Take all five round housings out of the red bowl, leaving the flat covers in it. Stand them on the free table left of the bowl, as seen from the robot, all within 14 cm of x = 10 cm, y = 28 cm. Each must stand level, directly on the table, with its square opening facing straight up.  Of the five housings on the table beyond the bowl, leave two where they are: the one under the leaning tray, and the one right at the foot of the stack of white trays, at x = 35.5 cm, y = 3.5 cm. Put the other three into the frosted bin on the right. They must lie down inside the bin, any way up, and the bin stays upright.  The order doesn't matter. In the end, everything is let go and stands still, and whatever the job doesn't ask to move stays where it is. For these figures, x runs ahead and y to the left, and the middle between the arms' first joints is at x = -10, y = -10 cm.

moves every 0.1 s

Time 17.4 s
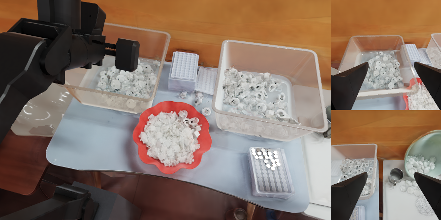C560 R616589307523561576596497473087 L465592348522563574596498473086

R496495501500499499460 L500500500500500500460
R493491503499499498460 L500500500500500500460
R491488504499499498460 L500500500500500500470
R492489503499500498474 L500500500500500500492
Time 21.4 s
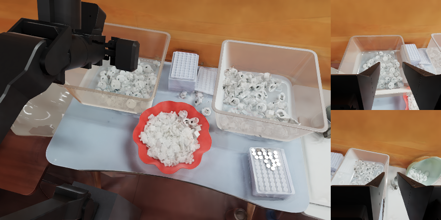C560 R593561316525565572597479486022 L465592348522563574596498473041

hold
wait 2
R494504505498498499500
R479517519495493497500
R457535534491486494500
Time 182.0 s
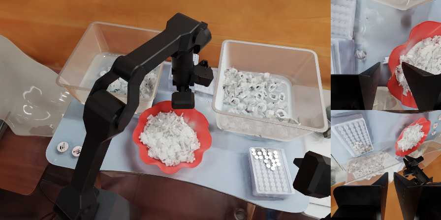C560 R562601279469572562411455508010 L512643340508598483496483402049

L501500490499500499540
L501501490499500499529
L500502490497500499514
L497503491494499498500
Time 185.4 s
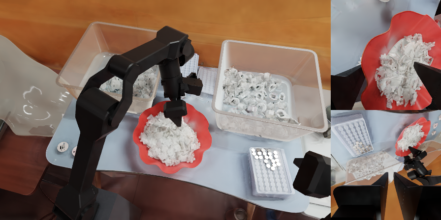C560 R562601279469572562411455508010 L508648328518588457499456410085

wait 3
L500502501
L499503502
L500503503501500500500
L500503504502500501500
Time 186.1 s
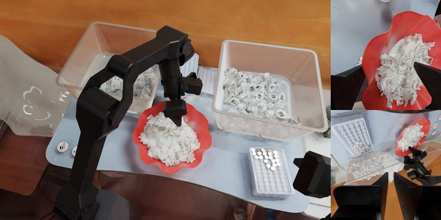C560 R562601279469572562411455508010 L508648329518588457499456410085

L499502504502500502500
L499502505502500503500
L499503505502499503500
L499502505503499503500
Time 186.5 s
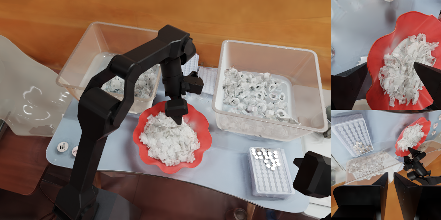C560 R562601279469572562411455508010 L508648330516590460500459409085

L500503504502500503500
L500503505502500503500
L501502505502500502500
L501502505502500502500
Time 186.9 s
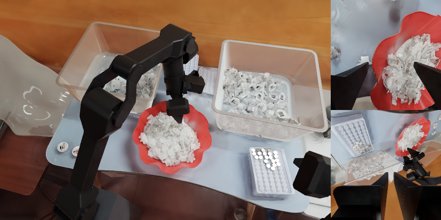C560 R562601279469572562411455508010 L509649332513592463501462407085

L501503505502499503500
L500503505502499503500
L501503505502500503500
L502503505502500502500
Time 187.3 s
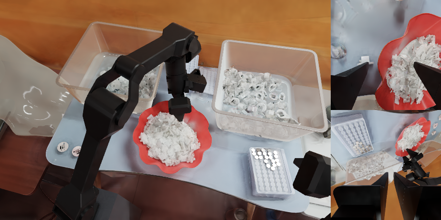C560 R562601279469572562411455508010 L509649334510593466503465406085

L503503505502500503500
L503503505502499503500
L502503503
L500502501
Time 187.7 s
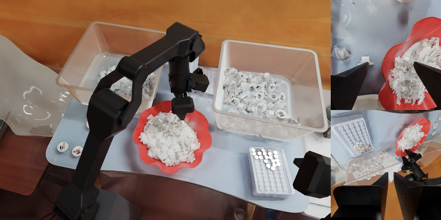C560 R562601279469572562411455508010 L510649336508594468504468405085

L502496500501500499500
L503490499502500499500
L504486499503499498500
L504483499504499498500
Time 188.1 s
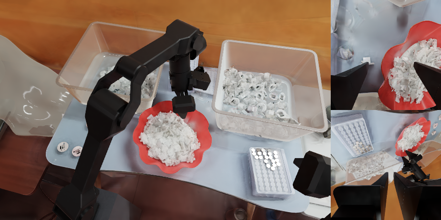C560 R562601279469572562411455508010 L511647336509595471504470405085

L502490500502500498500
L501496499
hold
hold
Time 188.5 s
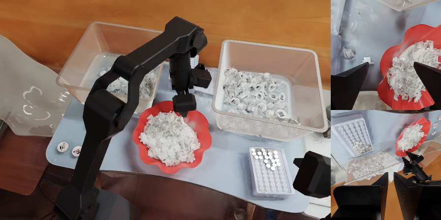C560 R562601279469572562411455508010 L512644336511596473505472404085

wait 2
L500501499
L499503499499499500500
L498504498
L498504498498499500500
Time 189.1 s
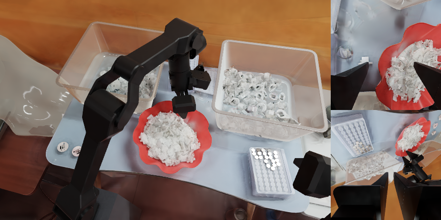C560 R562601279469572562411455508010 L511645335511595471505470405085

L498504498
L498504499498499501500
L499505498
L498504498498499500500
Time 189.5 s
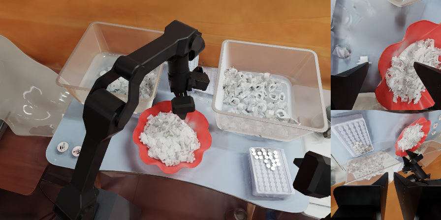C560 R562601279469572562411455508010 L510647334510595469506468405085

L498504498
L499503499
L500503500
L500503500
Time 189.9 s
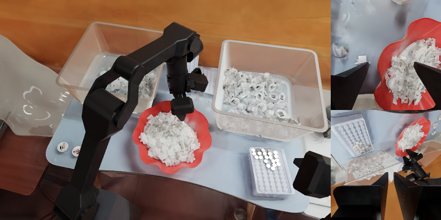C560 R562601279469572562411455508010 L510648334511594468507467406085

L500504500
L500504500
L500503500
L500504500
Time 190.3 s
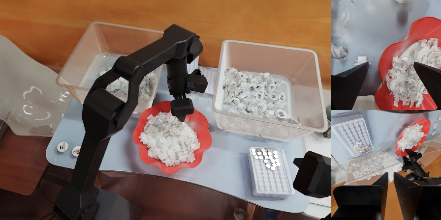C560 R562601279469572562411455508010 L510650334511594468507467406085

L500504500
L500504499
L500500500
hold
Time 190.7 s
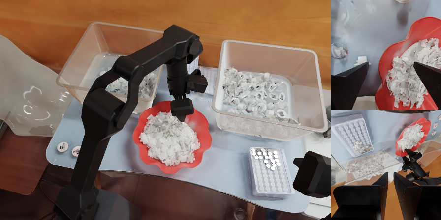C560 R562601279469572562411455508010 L510650334511594469506468406085

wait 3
L500502501
L499504502500499500500
L497503503500500501500
L496502504500502501500
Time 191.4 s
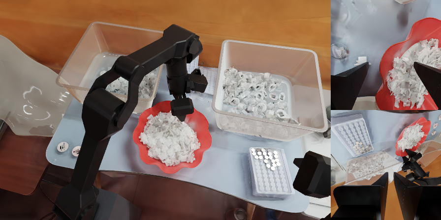C560 R562601279469572562411455508010 L510650335512594468506468406085

L495502505500503501500
L494502505500503501500
L494502504501503501500
L494502504501503500500
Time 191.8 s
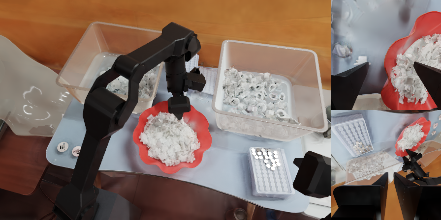C560 R562601279469572562411455508010 L509650336510594469503468405085

L494502504500503500500
L494502505500503501500
L494503505501503501500
L494502504
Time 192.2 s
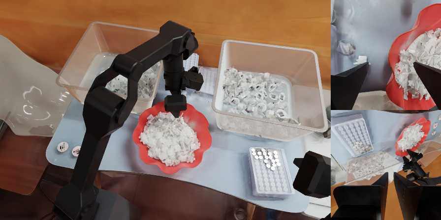C560 R562601279469572562411455508010 L507650338509595469499469405085

L496499502505506504500
L499496501509510508500
L500494501511511510500
L500490502512511509500
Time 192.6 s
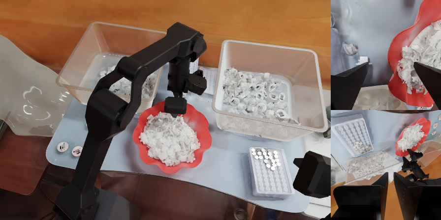C560 R562601279469572562411455508010 L506649339496598480488480403085

L499488507509506504490
L498488511506502500490
L498488513505500498486
L498488513505500498493
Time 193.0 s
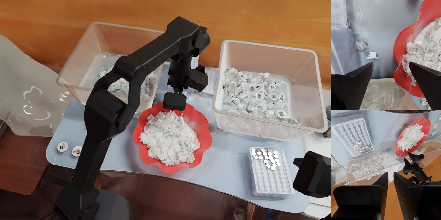C560 R562601279469572562411455508010 L506645343494599489485488402064

L499488512504500498485
L498488512504500498494
L499493509504500498487
L499499506503500498500
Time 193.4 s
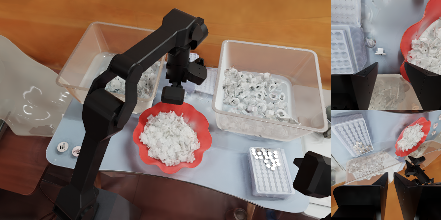C560 R562601279469572562411455508010 L505642347497600494485493401045

L500502504503500498500
L499502504503500499505
L499501503
L500501503502500499492
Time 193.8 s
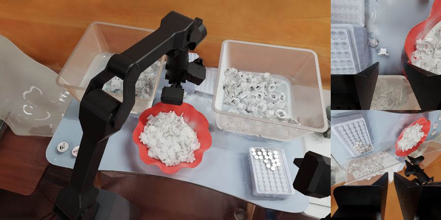C560 R562601279469572562411455508010 L505643349498600497485497401046

L499500504503500498492
L499501504503501498500
L499501504503501498500
L500501503
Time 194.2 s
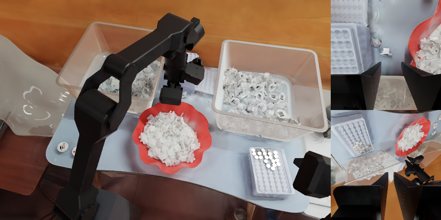C560 R562601279469572562411455508010 L505644350501600501484501401037

hold
hold
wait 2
L500505501502499500500
L500511503503499500500
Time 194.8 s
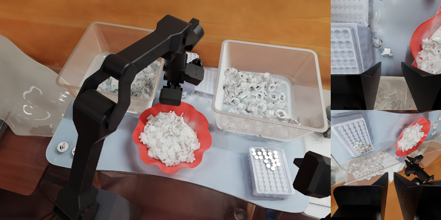C560 R562601279469572562411455508010 L505645351501600502484503401037

L501511503
L501511503503500500500
L501512503504500499500
L501511503503500499500
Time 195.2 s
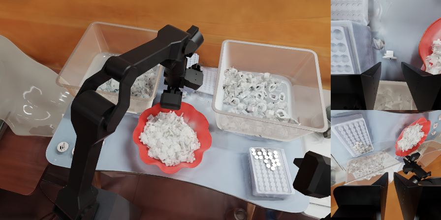C560 R562601279469572562411455508010 L505650352502600507484507402037

L501511502
L501512503
L500515502
L500511501
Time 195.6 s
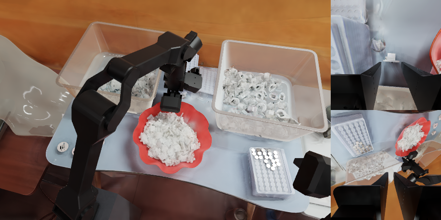C560 R562601279469572562411455508010 L505654352502600508484508402037

L501507501
L501507501
L501509501
L500509501
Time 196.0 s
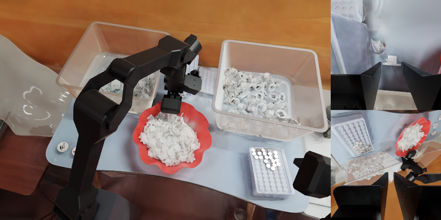C560 R562601279469572562411455508010 L505658353502600508484508402037

L500505501500500500495
L500501500500500500495
L501500500500500500495
L501500500500500500495
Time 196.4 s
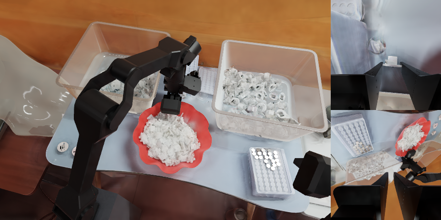C560 R562601279469572562411455508010 L505659353502600507484508402031

L500499500500500500495
L500500500500500500495
L500500500500500500495
L500500500500500500495
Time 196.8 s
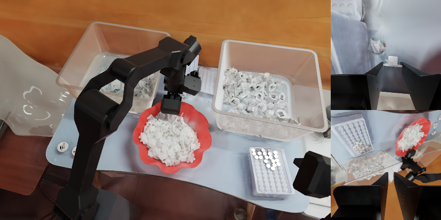C560 R562601279469572562411455508010 L505659353502600507484508402030

L500487500500500500508
L500475500
L513463501505498494500
L526460501509496489500
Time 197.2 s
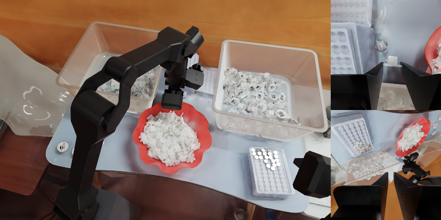C560 R562601279469572562411455508010 L508649353506599511486512402030

L533458502511495486500
L533457502510495486500
L532457502510495486500
L532457502510495486500
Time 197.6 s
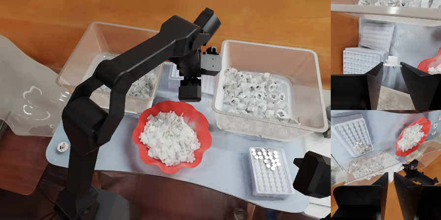C560 R562601279469572562411455508010 L521632355523594527497528404030

L532458502510495485500
L532457502510495485500
L532457502511495486500
L532457502511495486500
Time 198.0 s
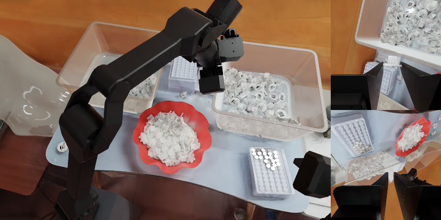C560 R562601279469572562411455508010 L535616355538583541510541409030

L532457502510495486500
L531457502510495486500
L519474501506497492500
L506492501502499497500
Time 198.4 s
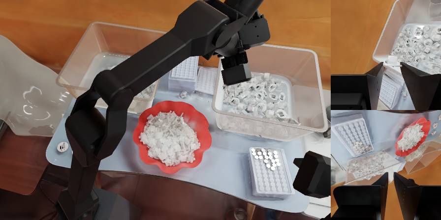C560 R562601279469572562411455508010 L545602356547571553522549415030

L499502501
L500502500
hold
hold
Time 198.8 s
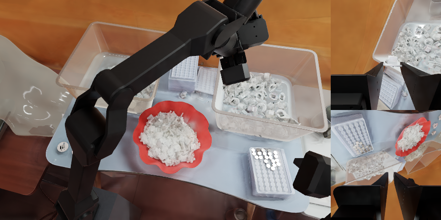C560 R562601279469572562411455508010 L545603357547571553522548415030

hold
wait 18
L509510502498500499500
L535531504494500493500
L562561505487500488500
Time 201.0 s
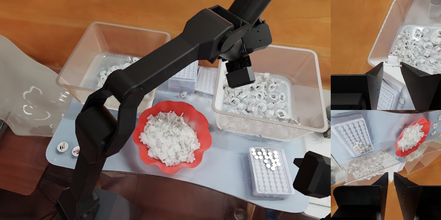C560 R562601279469572562411455508010 L553612358551571549524543413030

L577584501482500484500
L574592494480501484500
L559583488482501487500
L536554490488501492500
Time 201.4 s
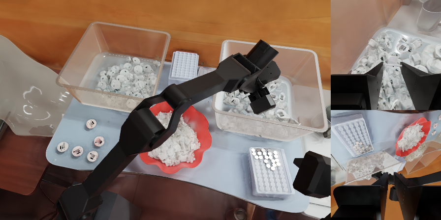C560 R562601279469572562411455508010 L579647353563571530530514406030

L515522496495500497500
L503502500
L500497501
hold
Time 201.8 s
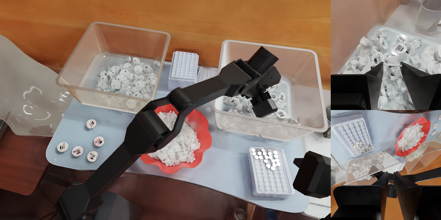C560 R562601279469572562411455508010 L581650353564571529530511405030

hold
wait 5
L500500500500500499514
L500499500501500499510
hold
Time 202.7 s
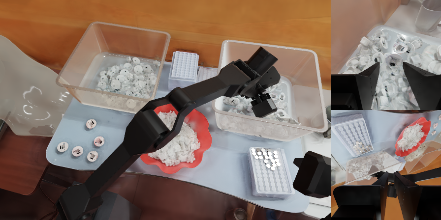C560 R562601279469572562411455508010 L581650353565570529530511405043

hold
hold
hold
hold
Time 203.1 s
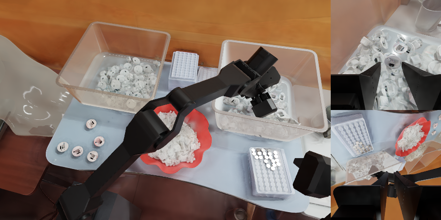C560 R562601279469572562411455508010 L581650353565570529530511405039

hold
L490482497
L480464494
L476454493
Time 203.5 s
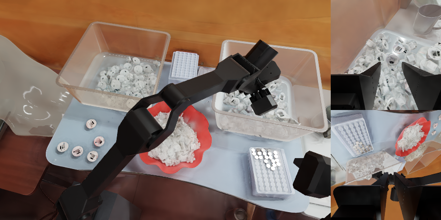C560 R562601279469572562411455508010 L576640352565570530531512406039

L475453494
L475456493499500501506
L474455494499500501506
L475455493
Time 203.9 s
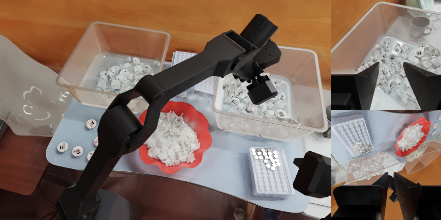C560 R562601279469572562411455508010 L568624350564571529531511405045

L475454494
L485473496
L495491499
hold
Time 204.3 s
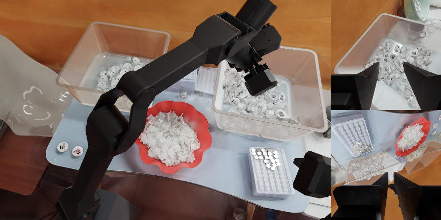C560 R562601279469572562411455508010 L562612349565571529531511406045

hold
hold
hold
hold
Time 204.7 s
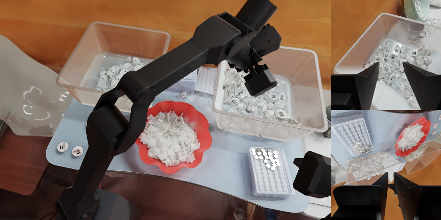C560 R562601279469572562411455508010 L562612349565571529531511405045

hold
hold
hold
hold
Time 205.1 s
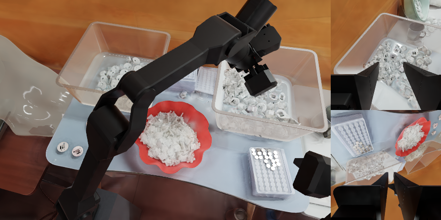C560 R562601279469572562411455508010 L562612349565571529531511405045

hold
hold
hold
hold
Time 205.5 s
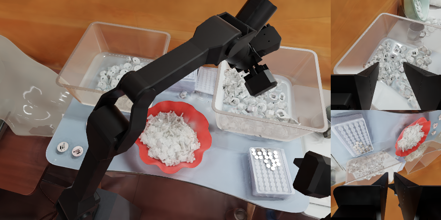C560 R562601279469572562411455508010 L562612349565571529531511405045

done
